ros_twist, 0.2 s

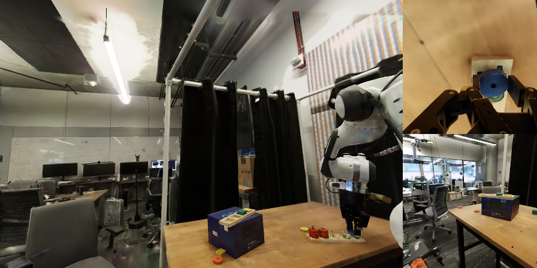R 396 -410 40, 8 14 -99, -86 52 0, 36. Camera -57 508 389, 90 -40 15, -40 -92 -5

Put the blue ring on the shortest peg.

twist: {linear: {x: -0.001, y: 0.000, z: 0.004}, angular: {x: 0.00, y: 0.00, z: 0.00}}
gripper: {position: 0.000}
